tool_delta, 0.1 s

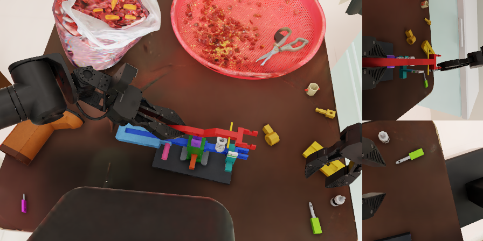R 330 707 206, -27 95 -17, -90 -19 39, 47. L -6 670 313, 84 50 -19, -23 0 -97, 14. Camera 819, 0 89 45, 100 0 0

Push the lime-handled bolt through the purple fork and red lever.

R513479515510495485501 L500500500500500500488
